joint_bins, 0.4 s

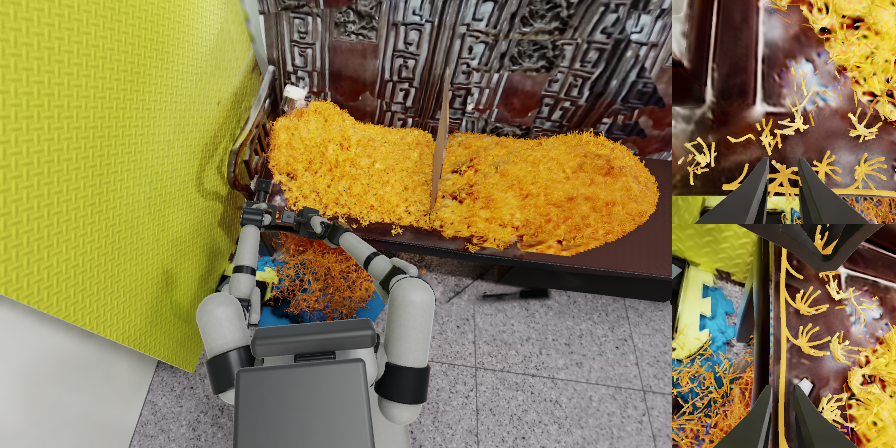R joints -22 6 -42 -64 -17 9 -29, 549 85 15, 41 63 -66, 91 -23 35, 13. L joints -11 5 -7 -88 -4 58 -12, 592 177 41, 58 -9 -81, -23 -97 -6, 19. Camera -135 -32 1227, 48 -2 -88, -7 -100 -2

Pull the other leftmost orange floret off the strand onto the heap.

129 148 116 94 142 146 131 41 127 125 128 126 129 127 131 0
